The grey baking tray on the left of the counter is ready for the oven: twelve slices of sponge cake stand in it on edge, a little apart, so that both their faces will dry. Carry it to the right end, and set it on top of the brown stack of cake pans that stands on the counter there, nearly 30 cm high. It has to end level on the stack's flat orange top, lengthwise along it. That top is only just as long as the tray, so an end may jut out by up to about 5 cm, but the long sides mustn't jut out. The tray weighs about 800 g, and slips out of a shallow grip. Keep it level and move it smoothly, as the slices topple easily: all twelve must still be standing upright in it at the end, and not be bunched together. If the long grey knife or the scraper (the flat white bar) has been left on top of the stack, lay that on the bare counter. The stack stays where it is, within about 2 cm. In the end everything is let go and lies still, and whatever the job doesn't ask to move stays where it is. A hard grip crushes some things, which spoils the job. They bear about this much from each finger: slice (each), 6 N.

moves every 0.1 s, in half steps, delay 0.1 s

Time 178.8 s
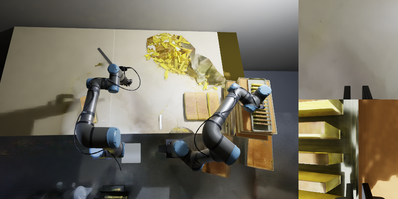C572 R720819343530595498405530507014 L471844386528596501596472501018

R472414504496502500500
R468396504492502500500
R464382504488504501540
R464382502486504501540
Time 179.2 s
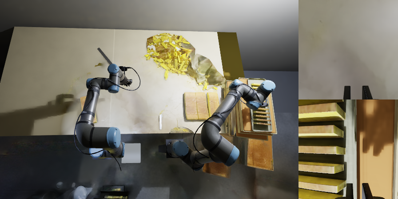C572 R715801344529595494405530507015 L471844386528596501596472501018

R466390502484504501540
R468402502484504503540
R476426503486504503540
R480442503488504503535
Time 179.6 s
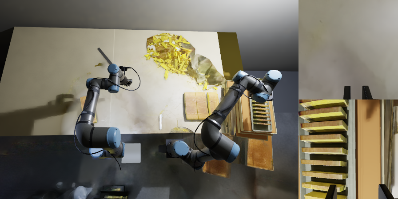C572 R709782344528595484405530507066 L471844386528596501596472501018

R490474503492502500522
R494490502496500500509
R500506502
R498504502
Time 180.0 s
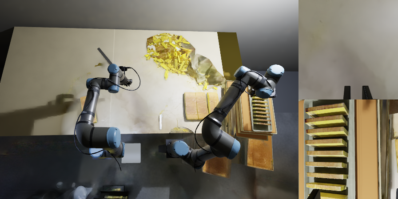C572 R708778344528594481405530507088 L471844386528596501596472501018

hold
hold
hold
hold
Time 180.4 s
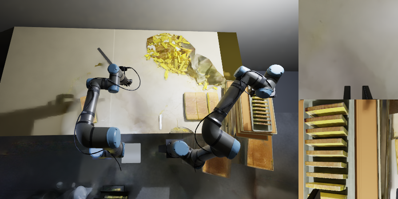C572 R708779344528594481405530507088 L471844386528596501596472501018

hold
hold
hold
hold
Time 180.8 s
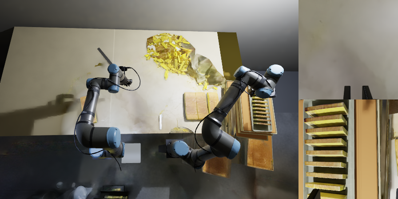C572 R708779344528594481405529507088 L471844386528596501596472501018

hold
hold
hold
hold
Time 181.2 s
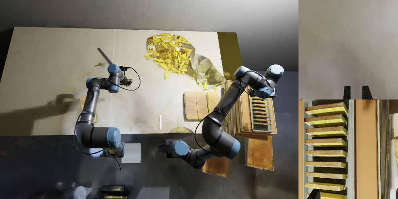C572 R708779344528594481405529507088 L471844386528596501596472501018

hold
hold
hold
hold
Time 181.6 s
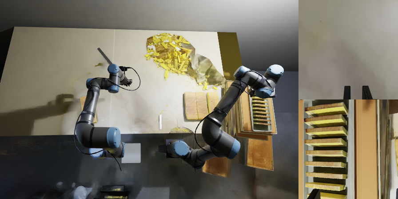C572 R708779344528594481405529507088 L471844386528596501596472501018

done
